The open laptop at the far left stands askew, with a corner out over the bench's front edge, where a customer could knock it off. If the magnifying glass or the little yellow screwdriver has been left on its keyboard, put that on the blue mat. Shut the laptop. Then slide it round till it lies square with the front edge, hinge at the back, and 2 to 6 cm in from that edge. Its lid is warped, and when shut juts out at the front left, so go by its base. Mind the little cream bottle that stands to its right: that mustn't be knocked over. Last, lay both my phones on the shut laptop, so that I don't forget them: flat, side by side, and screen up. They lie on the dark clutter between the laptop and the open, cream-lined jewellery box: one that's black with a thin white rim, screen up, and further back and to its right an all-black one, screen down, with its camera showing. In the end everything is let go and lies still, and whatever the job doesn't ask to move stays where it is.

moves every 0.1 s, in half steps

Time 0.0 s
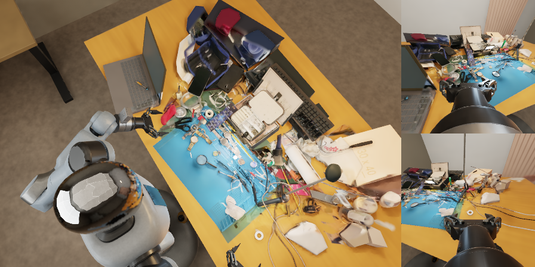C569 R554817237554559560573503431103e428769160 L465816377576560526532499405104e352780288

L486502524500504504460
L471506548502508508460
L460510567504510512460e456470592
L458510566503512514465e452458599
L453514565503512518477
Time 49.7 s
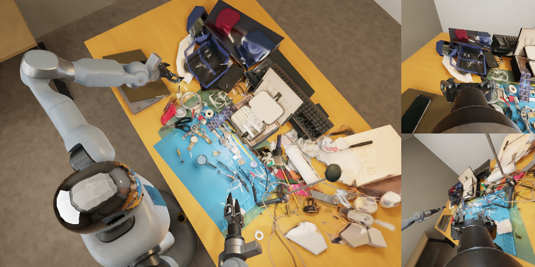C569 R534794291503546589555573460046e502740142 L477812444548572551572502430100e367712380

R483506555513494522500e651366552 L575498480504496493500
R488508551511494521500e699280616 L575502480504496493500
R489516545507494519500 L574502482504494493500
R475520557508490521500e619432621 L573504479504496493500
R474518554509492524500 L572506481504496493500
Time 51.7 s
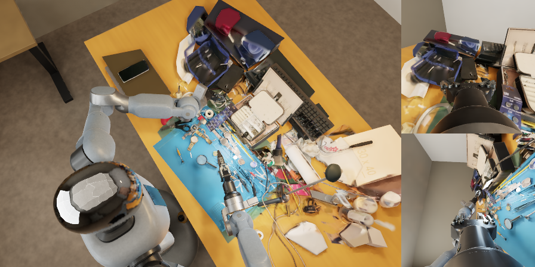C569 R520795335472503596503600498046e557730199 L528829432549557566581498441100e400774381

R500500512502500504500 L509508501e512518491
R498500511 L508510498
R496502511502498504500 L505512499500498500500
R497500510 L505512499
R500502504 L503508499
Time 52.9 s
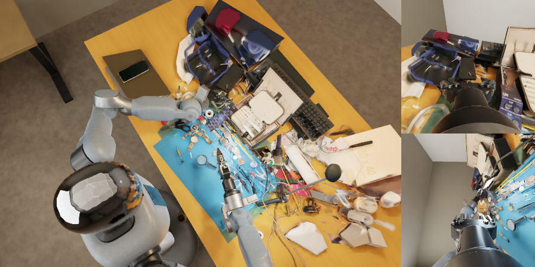C569 R519795337471500596500600500046e557732201 L531832432549556567582497442100e403777379

L515520521
L521528531499498502500
L522530537
L520524533
L511522528
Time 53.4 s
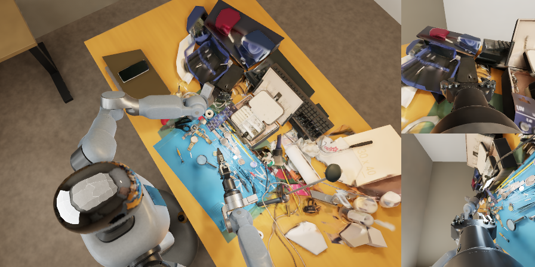C569 R519795337471500596500600500046e557732201 L536837439548557567582497443100e409779379

L506512513502500501460
L500504504502500501460
L501502498500500500460
L501500498498500499460
L501500498498500499460
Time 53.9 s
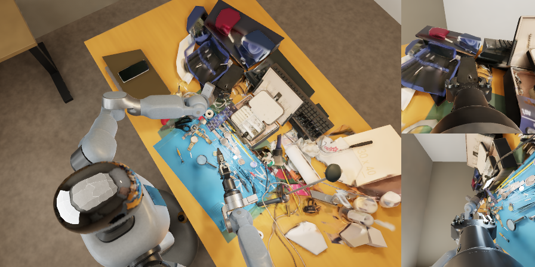C569 R519795337471500596500600500046e557732201 L536838440548556567582498443082e411779378

L500500500500500500460
L498496499
L499490497
L497470493
L494450491
L493430489e480494502
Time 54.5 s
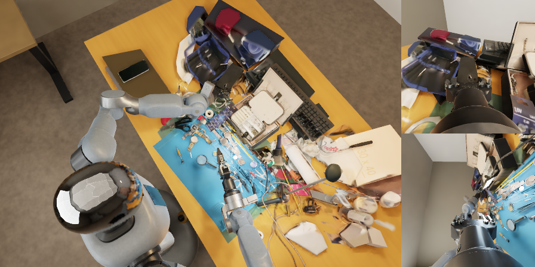C569 R519795337471500596500600500046e557732202 L535833439547557567582499443082e409778379

L490424485e478494501
L494442487
R498500511 L486446485500508500490
R498500520 L474442477500512500490
R498502515 L480446486503508499490
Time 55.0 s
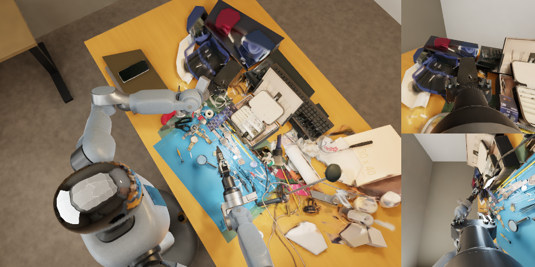C569 R519795340471500596500600500046e558733204 L530819435550558565580499440082e401773381

R500506535e503520523 L481460477500514500490
R499508560e505528543 L469466470500520500490
R495502562 L463462480502516501490
R498506562 L470472472500518500490
R497508566 L468476469500522500490
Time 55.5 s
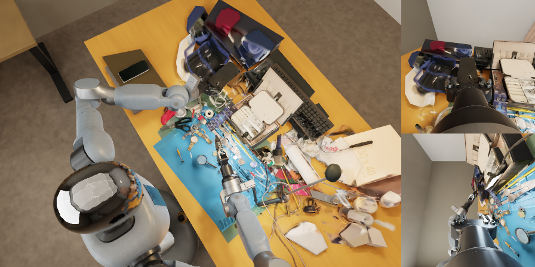C569 R518796352471500596500600500046e559737213 L524813429558559557571499429082e389763384

R496506572 L459478475501522503490
R499506551e496528533 L475482480502516501490
R501506549e494532529 L476482481500514500490
R500508561 L469482474500520500490
R495506574 L460476478502522501490
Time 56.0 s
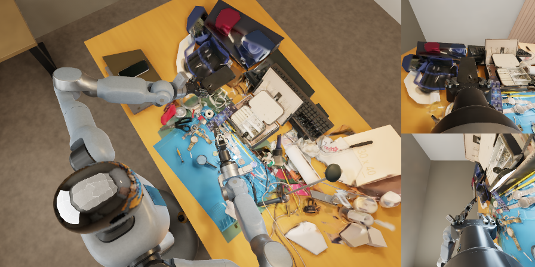C569 R516797370471500596500600500046e558744226 L514809423567560545556499417082e375743385

R499506551 L474484482502514501490
R501508549e490528532 L475486480501514503490
R500508561e485534540 L470484472499520502490
R495504570 L461480479501520503490
R501506549502502501500 L472490481501516503490
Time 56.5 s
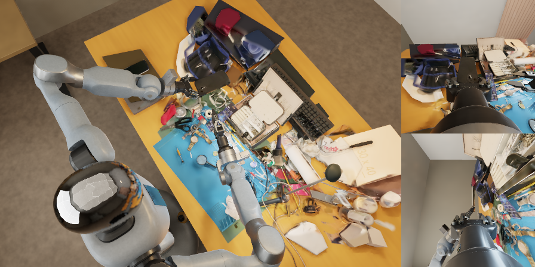C569 R514798385471500596500600500046e555750238 L506805418572561534543500410082e369721383

R503506542 L478490482502514501490
R501508538 L478490482500512500490
R499502537e486524520 L479490488499510502490
R501504529e487526511 L485494486499508502490e506452494
R503506523 L489494491500508500490e508460495
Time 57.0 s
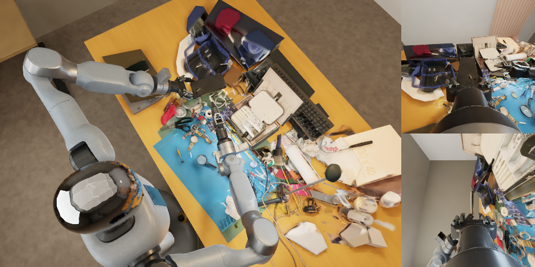C569 R514799394472499596499600501046e552755244 L501803414574562527534500406082e369708381

R500504519 L492494490502508501490
R501504514 L491494495
R502502513 L493494496500504500490
R502502513 L495496492
R500502512e492516502 L495494497500504500490
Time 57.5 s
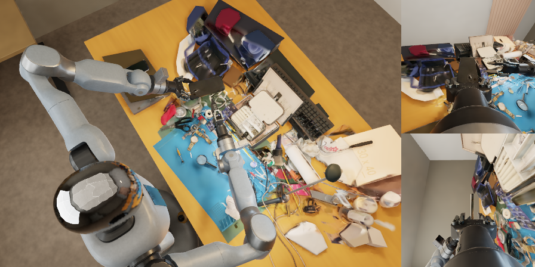C569 R514800397472499596500600501046e550756247 L499803412575562523530500405082e369704380

R500504512e493518500 L495492497
R500504507 L498492499
L500494500
L503494499
L503494499
L503492499
L503492499
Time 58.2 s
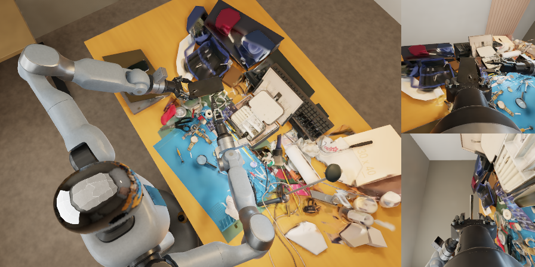C569 R514800399472499596499600501046e549758247 L498802412575563523529500404082e370702379

L503494499
L503498499
hold
hold
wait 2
R497500512
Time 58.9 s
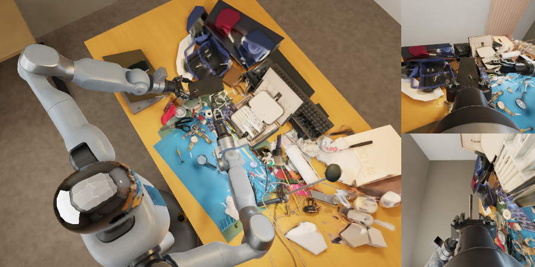C569 R514800399472500596500600500046e549758248 L499802412575562523529500404082e370702379

R492500525
R488500535
R490502536
R493502531498500499500
R494502522
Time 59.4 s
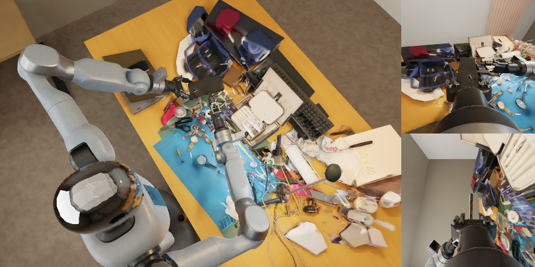C569 R511800407472500596500600500046e546758255 L499802412575562523529500404082e370702379

R496502519
R497500517
R498500515
R497500512501500498500
R497500512
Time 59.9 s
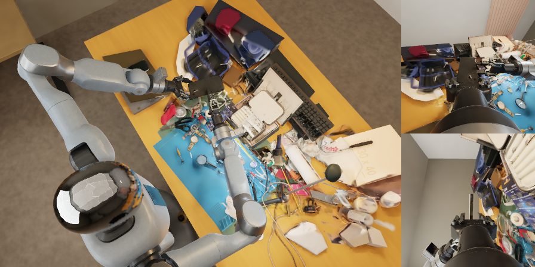C569 R510800411472500596501600500046e544759258 L499802412575562523529500404082e370702379

R497500512
R498500508
R499502502500498500460
R500502500500500500460
R500502500500500500465
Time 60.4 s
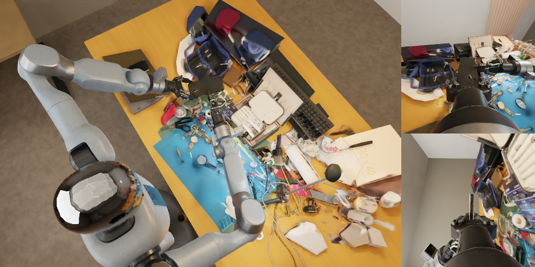C569 R510801412472500596501600500014e543759260 L499802412575562523529500404082e370702379

R498500499500500500484
R497500498499500502488
R497500498500500500488
R497498501500498500488
R497500501
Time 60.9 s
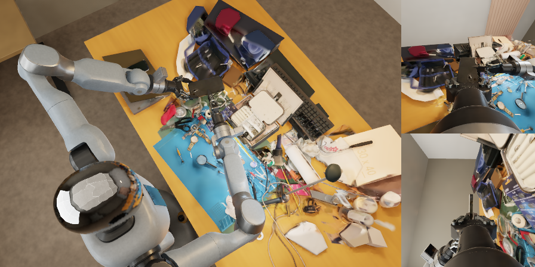C569 R510801412472500596501600500012e543759260 L499802412575562523529500404082e369702379

hold
hold
hold
L500500500500500500523
L500500500500500500523
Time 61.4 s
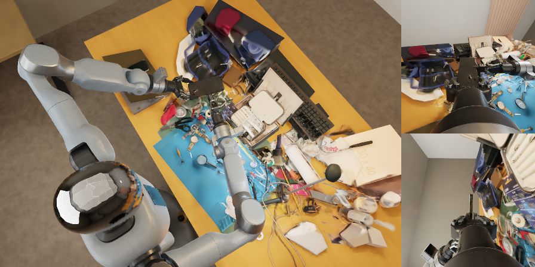C569 R510801412471500596501600500012e543759260 L499802412575562523529500404083e370702379

L500500500500500500519
R507494500 L500500500500500500506
R507494500
R506494501
R506496501
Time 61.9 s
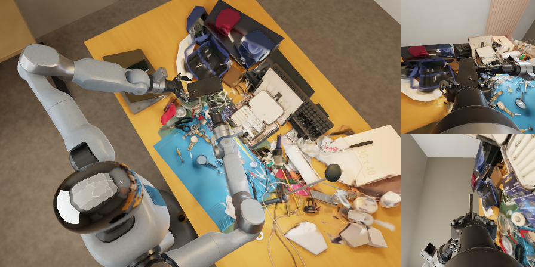C569 R509801412470501595501600500012e543758261 L499802412575562523529500404103e370702379

R504498500514502457490
R504498500527502413490
R496502500528498400490
R491500499528498400490
R496502500529498401490
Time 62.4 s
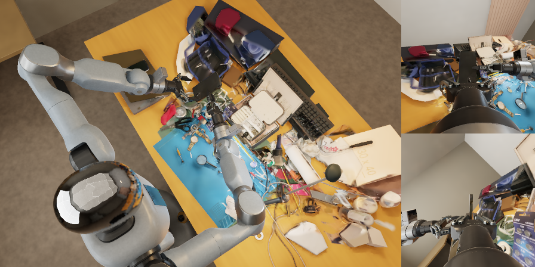C569 R511801412472500596571568521012e544750265 L499802412575562523529500404103e370702379

R496502500528498400490
R497504501528500400490
R503500502528502403490
R501500503528500403490
R499498502531500402490e500510496
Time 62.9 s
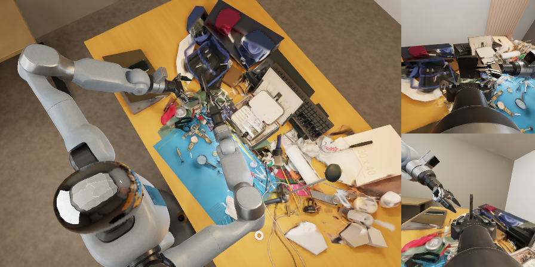C569 R511801412471502596593479529012e543746268 L499802412575562523529500404103e369702379

R502494501533500399490e499508497
R504496500535502392490
R507496500537502389490
R502496501534500390490
R501494503534500394490
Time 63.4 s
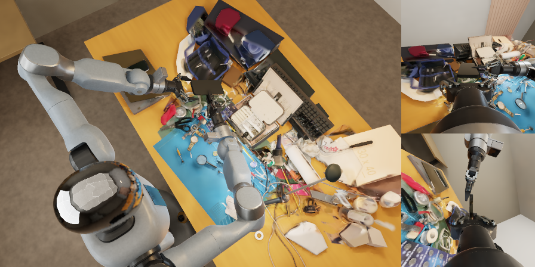C569 R511800412472501596532406511012e543746268 L499802412575562523529500404103e369702379

R502492501532500400490
R500494500519500446490
R499496502506500487490
R495498501
R497498501
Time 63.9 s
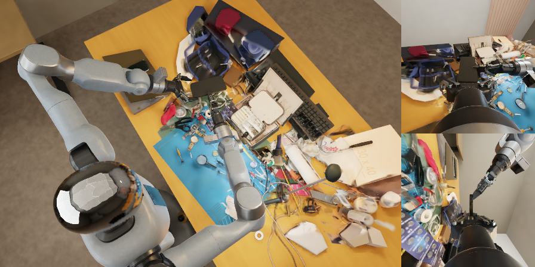C569 R512799412472501596499400501012e543746268 L499802412575562523529500404103e369702379

R497496501
R496496500
R496498500
hold
hold
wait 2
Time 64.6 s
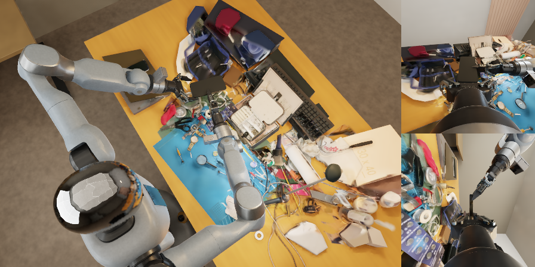C569 R511799412472500596499400500012e543746268 L499802412575562523529500404103e369702379

L504500500500500500460
L509502501500500500460
L511504502500500500460
L507504500500502500460
R496500500 L503502499500500500460
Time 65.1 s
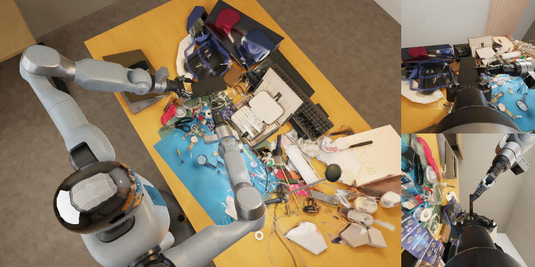C569 R513799413473500596498400500012e543746268 L501802413575562523529501404077e369704380

R493500500 L501502498500500500460
R493500500
R493498500
R496498500
R496498500
R493500500
R494500499
R496498500
R495498501
R496500500
R496500500
R495498501
R496498500
R496498500
R496498500
R496498500
R496500500499498502524
R496500500499498502524
R502500501500502500520
R516506500499504497507
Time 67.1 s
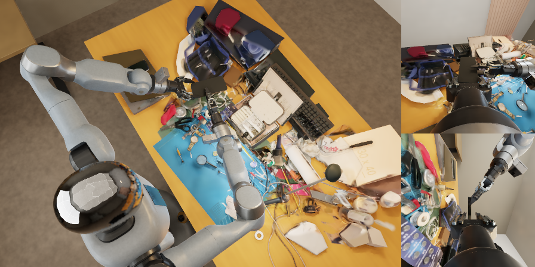C569 R510798413471500596500400499034e543746269 L501802412575562523529501404078e369705380

R513506498
R512506500
R510506499
R505502499
R506502487 L495500520
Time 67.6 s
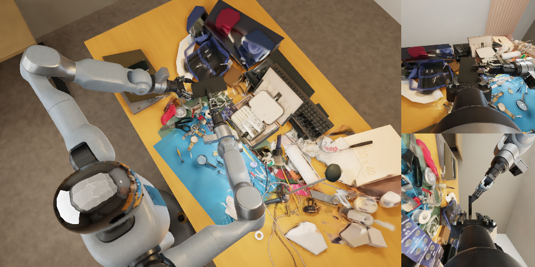C569 R511799412472500596499400500035e544745267 L501802413575562523528500404078e369705380

R507502474 L491498541500498500490
R508498456 L484498565500494500490
R507494446 L482498573500492500490
R506492440 L481500577501492503490
R499494462 L489498549
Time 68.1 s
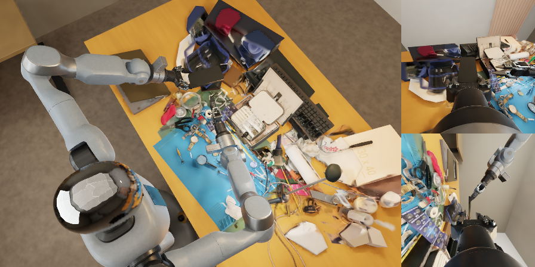C569 R514798402473500596499400500035e549743260 L497802426574563525532501405078e369706380

R496492465 L479500546500496500490
R496488453 L467508550498496499490
R500490442 L455510571502492501490
R497494463 L471504548
R494492468 L466506540500496500490
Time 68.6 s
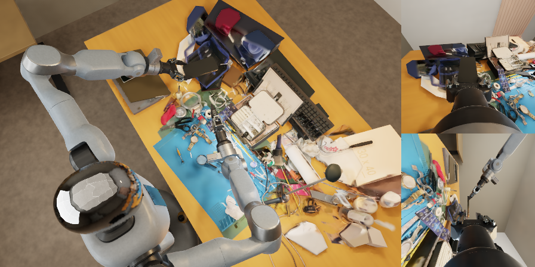C569 R515797390472500596499400500035e553739251 L491803438573562528536501407078e370705380

R495488462 L454512542500496500490
R500490453 L440516557501492503490
R496492467 L457510540
R496492472 L455512536501494503490
R496490467 L443516536500494500490
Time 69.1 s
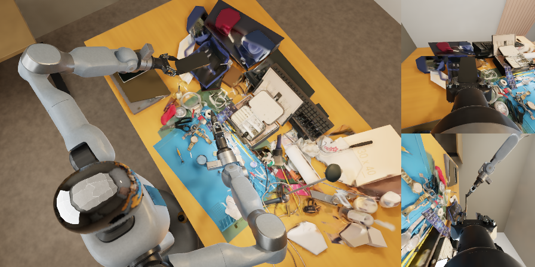C569 R515795381472500596499400500035e556735245 L479806448572562531540501408078e370702380

R497492463 L434518540499494502490
R496494472 L430520519501492503490
R496494479e503482495 L430520500502492501490
R497494482e503480499 L431526482499494502490
R497496489 L437526473499496502490
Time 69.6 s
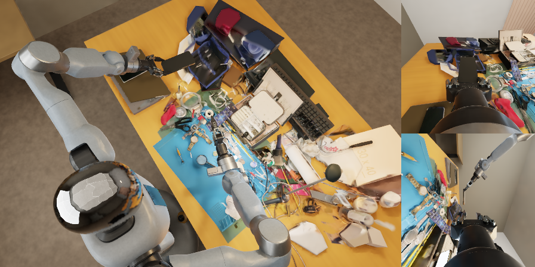C569 R515794375472500596499400500035e557732242 L462812450569563536545502411078e370696378

R498496496 L440522468499496502490
L438524463499494502490
L455516473
L455518473499496502490
L447518472500494500490
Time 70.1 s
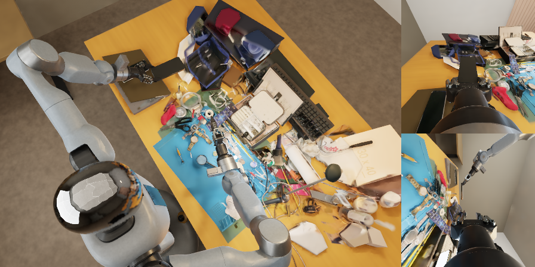C569 R515794375472500596499400500035e557732242 L449816443567563539548502413078e371691376

L435526465499494502490
L453520474
Re499492509 L453518477499496502490
Re498492511 L444518473500494500490
R495500501 L432526466498494503490
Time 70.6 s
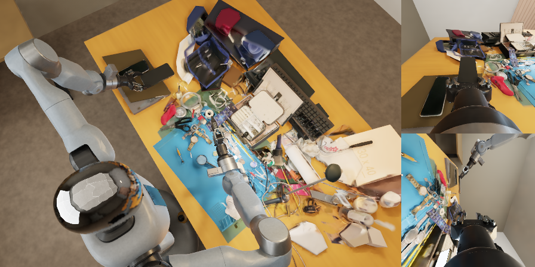C569 R515794375472500596499400500035e557731242 L437820437566563541552502414078e372689375

L452518475
L454522486499496502490
L444530487e478524498
L434542486499496502490e473530498
L446542500
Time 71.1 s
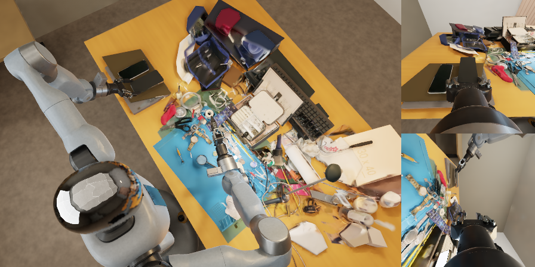C569 R515794375472500596499400500035e557731242 L422829432563564543554502416078e369693375

L454550510
L470546507
L481534507
L492516505500500500519e488518497
L495506501500500500519e487508494
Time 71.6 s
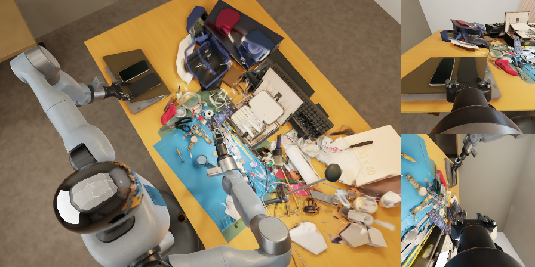C569 R515794375472500596499400500035e557730242 L418837433564564543554502416084e368701378

L495502501500498500517
L497502501500500500506
L497504498
L497504498
hold
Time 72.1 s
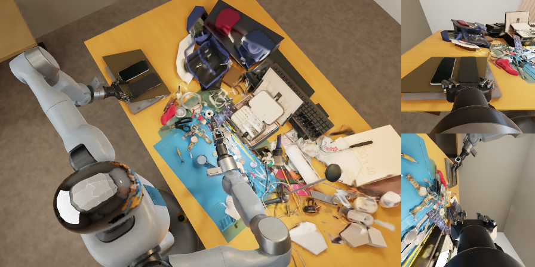C569 R515794375472500596499400500035e557730242 L417837433564564543555502416095e367702377

hold
L498488499
L497476498
L490452497
L491436492
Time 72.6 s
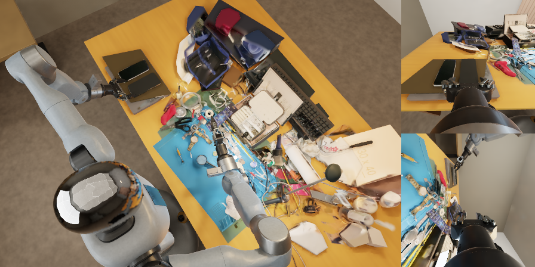C569 R515794375472500596499400500035e557730242 L416832433564564543554502416095e367697376

L491436492e475446452
L493448489e469460451
L493456489
L492464490
L492474490
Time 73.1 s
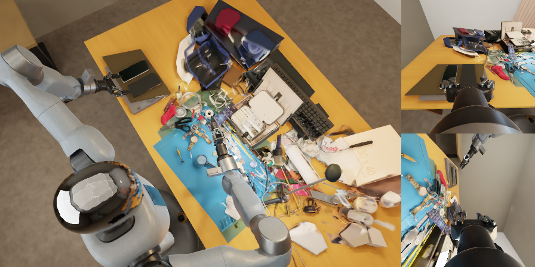C569 R515794375472500596499400500035e557730242 L413819431564564543554503416095e362687366

L495478492e474488466
L495482492e469494463
L498482499
L498488496
L496488495
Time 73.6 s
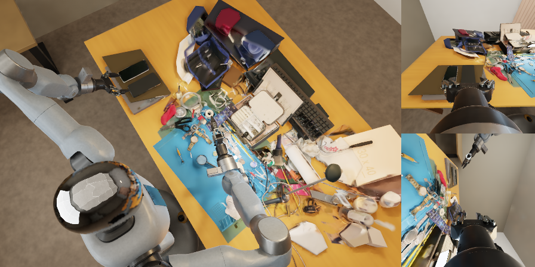C569 R515794375472500596499400500035e557730242 L412815430564564543554503416095e359685360

L496486495e480496471
L498486496e475500468
L501490498
hold
hold
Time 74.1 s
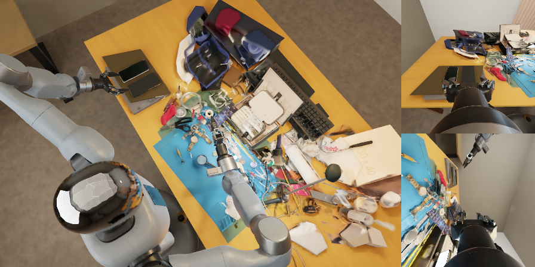C569 R515794375472500596499400500035e557730242 L412813430564564543555503416095e356684357

hold
hold
hold
hold
hold
hold
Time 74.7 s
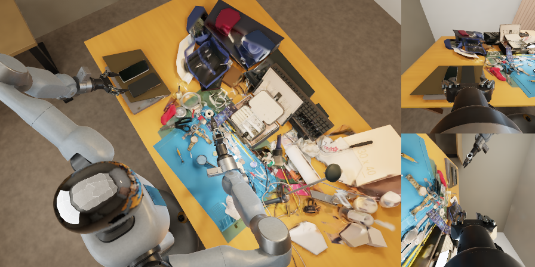C569 R515794375472500596499400500035e557730242 L412813429564564543555502416095e356684356

hold
hold
hold
hold
hold
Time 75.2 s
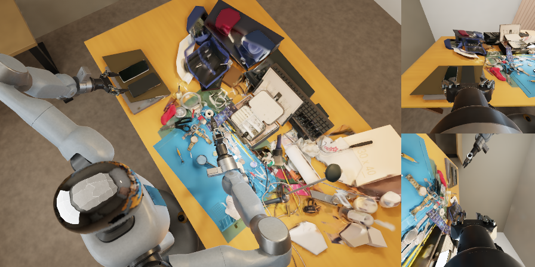C569 R515794375472500596499400500035e557730242 L412813429564564543555502416095e356684356

hold
hold
hold
hold
hold
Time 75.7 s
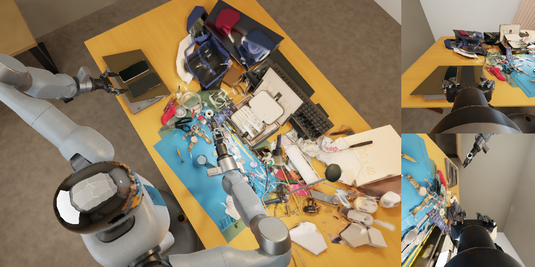C569 R515794375472500596499400500035e557730242 L412813429564564543555502416095e356684356

done
